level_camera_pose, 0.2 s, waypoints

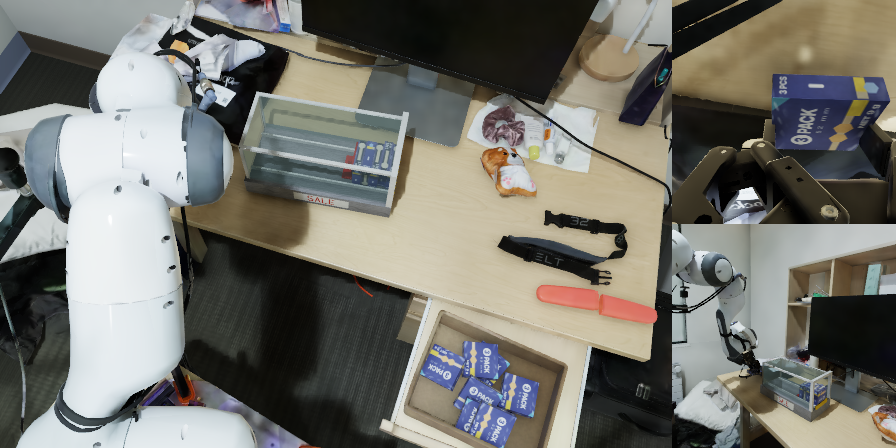R -354 1075 750, 6 89 45, -99 -1 16, 64. Camera 1122, 0 90 43, 100 0 0
R412769437506589545401499516064

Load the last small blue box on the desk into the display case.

R413766434507590542401500516063
